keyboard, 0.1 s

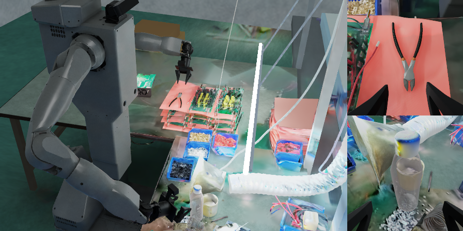R 36 1226 1139, 73 37 58, 62 1 -79, 83. L 49 1156 2042, -17 71 -68, -97 1 25, 45. Camera 1362, 0 56 83, 100 0 0

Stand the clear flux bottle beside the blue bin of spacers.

R> d6 f4 w5 L> x1
